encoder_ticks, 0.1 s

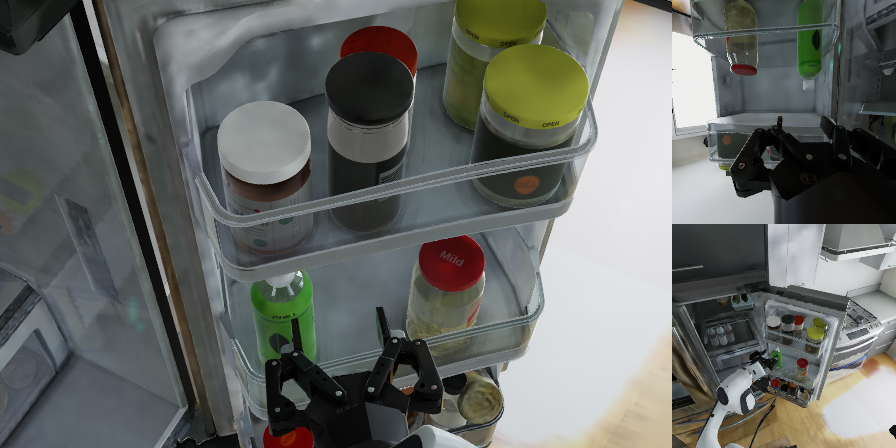R joints -44 -59 6 -142 -17 158 24, 344 -254 583, 64 -73 -24, 75 66 2, 70. Camera 128 88 1329, 30 -47 -83, -84 -54 0
1549,1377,2115,430,1857,3851,2316,70

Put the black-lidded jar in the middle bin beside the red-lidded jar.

1611,1461,2053,590,1876,3775,2226,69
